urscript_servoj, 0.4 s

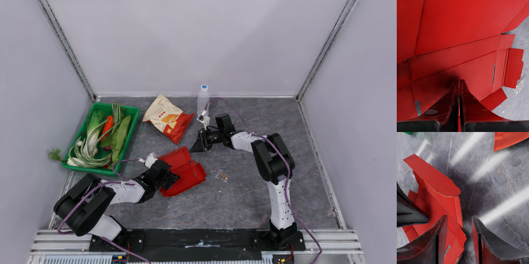R joints 25 125 77 6 -53 10, 380 22 57, 7 92 -38, 67 -33 -67, 29. L joints -36 86 23 18 -9 -72, 258 93 16, 65 -32 -69, 37 -66 65, 0. Camera -160 16 981, 56 -2 -83, 0 -100 2
servoj([0.4306, 2.1765, 1.3432, 0.0976, -0.9283, 0.1725]) # right
rq_move(170) # right
servoj([-0.6329, 1.4929, 0.4069, 0.3209, -0.1564, -1.2525]) # left
rq_move(255) # left

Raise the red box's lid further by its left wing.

servoj([0.4276, 2.1798, 1.3383, 0.1173, -0.9529, 0.1774]) # right
rq_move(166) # right
servoj([-0.6321, 1.4977, 0.4016, 0.2952, -0.1544, -1.2418]) # left
